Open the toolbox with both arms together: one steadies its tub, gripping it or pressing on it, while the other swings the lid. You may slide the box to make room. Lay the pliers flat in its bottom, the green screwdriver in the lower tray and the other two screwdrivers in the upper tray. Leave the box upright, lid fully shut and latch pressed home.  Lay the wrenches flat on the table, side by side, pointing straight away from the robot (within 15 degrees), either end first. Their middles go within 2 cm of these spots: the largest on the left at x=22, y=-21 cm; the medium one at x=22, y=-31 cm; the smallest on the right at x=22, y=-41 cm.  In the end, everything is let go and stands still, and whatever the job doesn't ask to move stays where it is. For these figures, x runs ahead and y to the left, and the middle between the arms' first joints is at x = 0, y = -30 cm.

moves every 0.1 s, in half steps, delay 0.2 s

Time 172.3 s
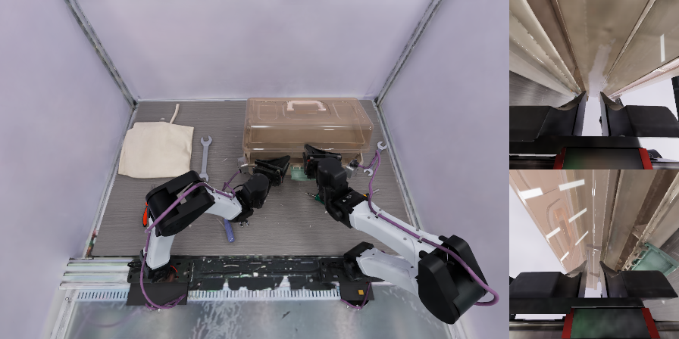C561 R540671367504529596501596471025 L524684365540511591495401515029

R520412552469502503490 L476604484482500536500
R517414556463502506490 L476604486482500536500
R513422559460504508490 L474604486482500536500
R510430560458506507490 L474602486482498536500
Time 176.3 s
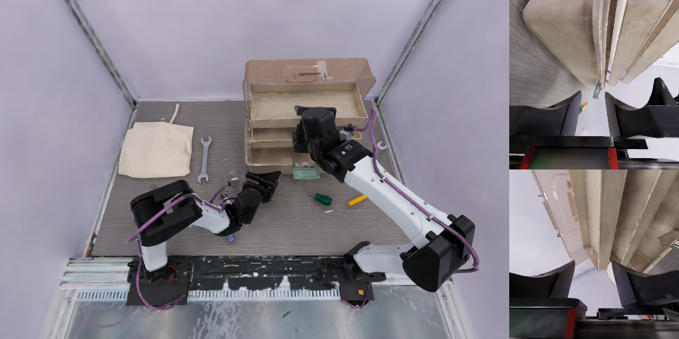C561 R530647377504546589499589454080 L515692353538523589510403520050

R490560484486500502500 L497484493507498497500
R490560484486500502500 L497488493505498497500
R490560484486500500500 L497490493
R490562484484500499500 L497490493
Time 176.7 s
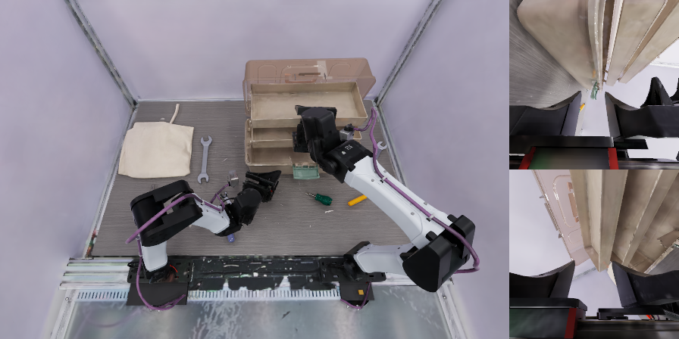C561 R530646377504545589498589455080 L515691353539521590509402519050

R490562484484498499500 L497490493
R490562484484498499500 L497490493
R488562484484498499500 L497490493
R488562484484498499500 L497490495
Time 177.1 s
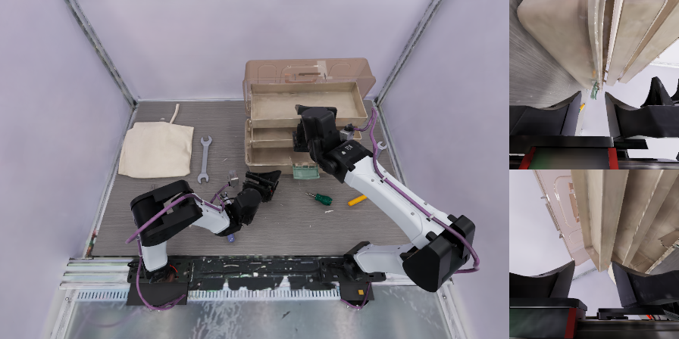C561 R530646377505545589498589455080 L515691353539521590509402519050

R490562484484498499500 L496490497
R490562484484498499500 L496490499
R490562484484498499500 L498492500
R490562484484498499500 L498492500
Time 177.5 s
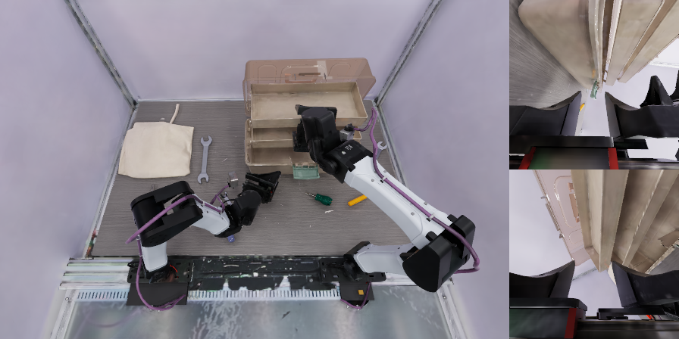C561 R530646377505545589498589455080 L515691352538521590508402519050

R488562484484498499500 L500492500
R490556484486498500500 L500492500
R490540488488498500500 L500492500
R493532493490498500500 L500492500
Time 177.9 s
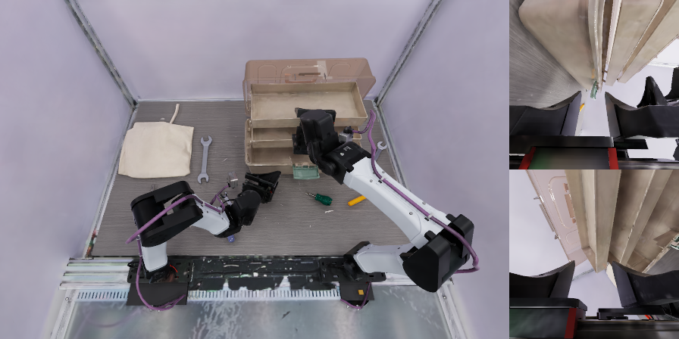C561 R530649376505547588498588453080 L515691352538520590508402519050

R493530493492498501500 L500492500
R493530493490498500500 L500492500
R493530493490498500500 L500492500
R493528493492498501500 L500494500
R493528493492498501500 L500494500
R493528493492498501500 L517490521502496498510
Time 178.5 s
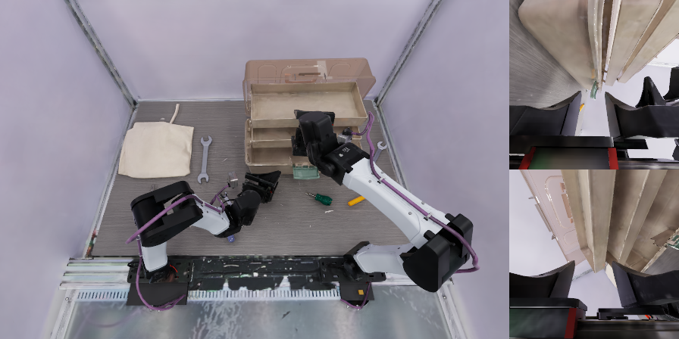C561 R530650376505548588498588452080 L515691352538520590508402518050

R493528493492498501500 L531486544504492499510
R493528493492498501500 L539490561504488499508
R493526493492498499500 L542502568502488500500
R493522493492498499500 L528520561499492506500
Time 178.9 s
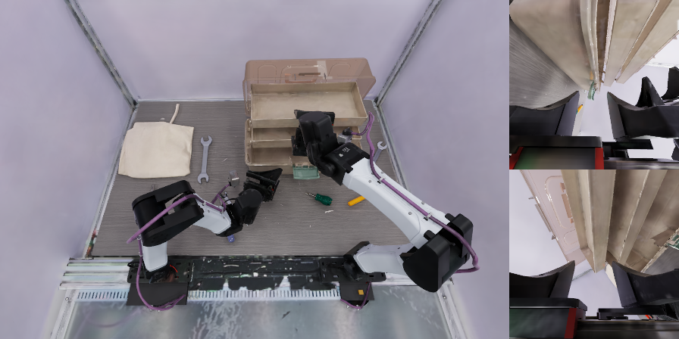C561 R530650376505548588497588452080 L517689354537518591506402517059

R495516495494498499500 L521526556496498510500
R496514497 L516520553496500510500
R498514498 L516516551497502508500
R498540510488492498500 L516514539497504508500
